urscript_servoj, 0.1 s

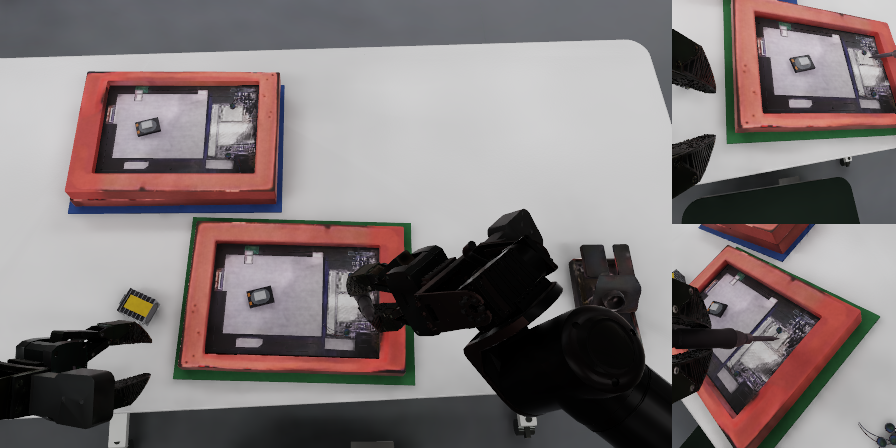R joints -19 -43 40 -126 -146 -15 -73, 370 -48 117, 17 48 -86, -76 -50 -42, 19. L joints 40 84 4 -135 5 20 -27, 307 228 71, 29 -45 -85, -94 3 -34, 40. Camera 161 -5 859, 39 -2 -92, -1 -100 2
servoj([-0.3236, -0.7446, 0.6918, -2.2025, -2.5411, -0.2606, -1.2715]) # right
rq_move(205) # right
servoj([0.7037, 1.4628, 0.0686, -2.3519, 0.0809, 0.3511, -0.4754]) # left
rq_move(147) # left

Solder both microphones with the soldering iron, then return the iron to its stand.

servoj([-0.3251, -0.7452, 0.6891, -2.2059, -2.5427, -0.2623, -1.2736]) # right
rq_move(255) # right
servoj([0.6831, 1.4554, 0.0504, -2.3565, 0.0751, 0.3574, -0.4813]) # left
rq_move(145) # left
